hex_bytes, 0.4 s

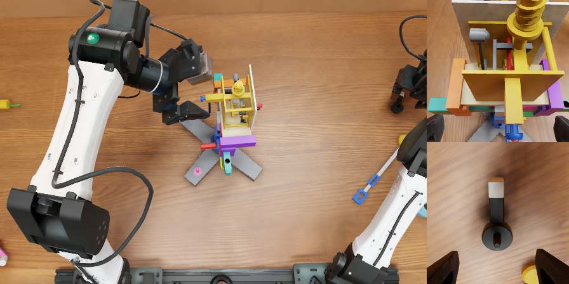R 501 845 421, 0 100 0, 90 0 -44, 63. L -21 623 322, 76 65 3, 7 -4 -100, 87. Camera 913, 0 94 34, 100 0 0

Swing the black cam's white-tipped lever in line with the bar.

7F97F89147F682180F5808008008008008008001AA
